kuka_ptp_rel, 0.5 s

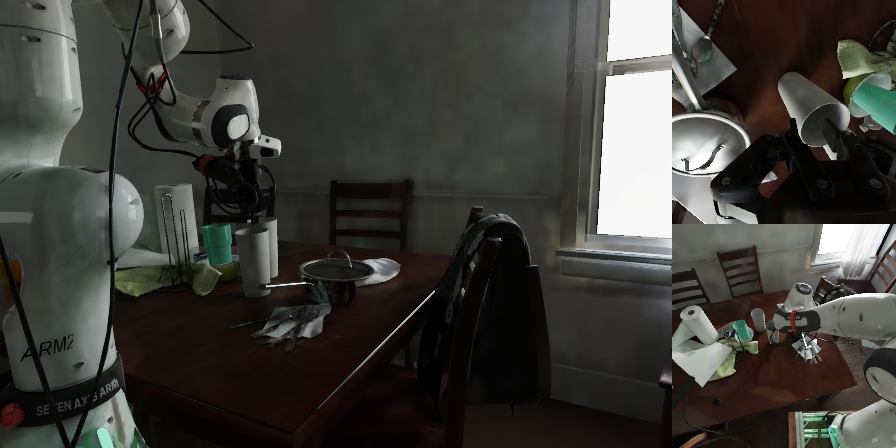R joints 24 4 7 -129 15 151 18, 513 329 230, 20 27 -94, -8 96 26, 35. Camera -128 -609 430, 70 69 -20, 70 -72 -5

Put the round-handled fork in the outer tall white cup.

PTP_REL {A1 -2.06, A2 -3.63, A3 -2.07, A4 -7.07, A5 16.42, A6 0.69, A7 1.14}
GRIP(34.7)
